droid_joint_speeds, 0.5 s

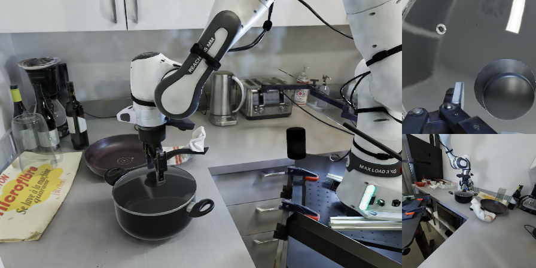R joints 15 27 -2 -118 0 145 -32, 577 130 155, 0 0 -100, -71 71 0, 77. Camera 225 808 631, 27 -87 -42, -95 -30 0

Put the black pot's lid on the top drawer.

[0.01, 0.01, 0.00, 0.01, -0.01, 0.00, 0.01, 0.58]
